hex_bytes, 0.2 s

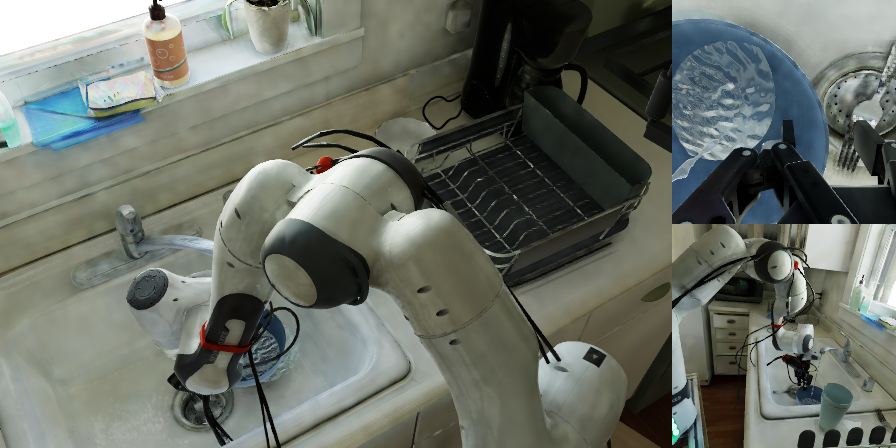R -230 1190 691, 15 98 15, -64 22 -74, 47. Camera 1071, 0 74 67, 100 0 0

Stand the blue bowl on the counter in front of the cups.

7FF802825800800800810
